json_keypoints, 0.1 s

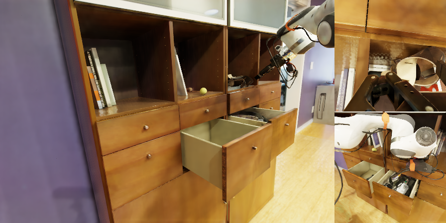R 734 -365 408, 68 32 -65, -43 90 -1, 62. Camera -10 614 474, 90 -39 -22, -41 -91 -8
{"arm": {"points": [651.8, -403.7, 486.4, 751.7, -402.1, 408.3, 716.2, -328.1, 407.5]}}

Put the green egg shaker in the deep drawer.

{"arm": {"points": [663.1, -408.2, 490.9, 763.6, -405.0, 413.7, 727.7, -331.3, 413.4]}}
